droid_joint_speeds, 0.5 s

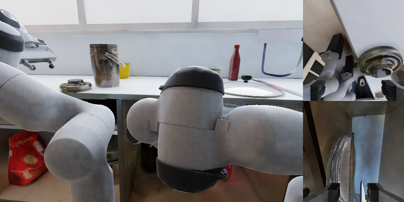R joints -61 -74 106 -122 -37 158 81, 489 126 486, 94 -31 -17, 17 -4 99, 36. L joints -83 -57 89 -63 20 48 -19, 371 650 776, -20 -66 -72, 95 -30 0, 78. Camera -387 71 839, 96 11 -26, 11 -99 0

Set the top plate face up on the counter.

[-0.06, -0.05, 0.01, 0.03, 0.02, 0.04, 0.01, 0.54, 0.00, 0.00, 0.00, 0.00, 0.00, 0.00, 0.00, 0.00]
